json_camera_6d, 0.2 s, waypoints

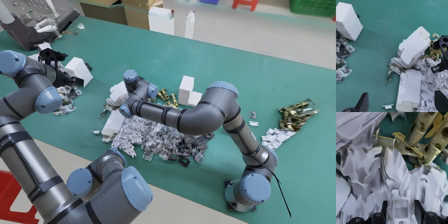R -192 -24 1193, 1 53 85, 96 -25 14, 40. L -426 -123 813, 5 4 100, 100 4 -5, 88. Camera 1057, -2 -53 -85
{"right": {"position": [-0.192, -0.024, 1.193], "rotation": [-0.288, -0.813, 0.507, 0.958, -0.252, 0.140], "gripper": 0.040}, "left": {"position": [-0.426, -0.123, 0.813], "rotation": [0.039, -0.998, 0.039, 0.998, 0.037, -0.054], "gripper": 0.088}}

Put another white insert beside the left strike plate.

{"right": {"position": [-0.192, -0.024, 1.193], "rotation": [-0.288, -0.812, 0.507, 0.957, -0.252, 0.140], "gripper": 0.000}, "left": {"position": [-0.426, -0.123, 0.813], "rotation": [0.039, -0.998, 0.039, 0.998, 0.037, -0.054], "gripper": 0.088}}
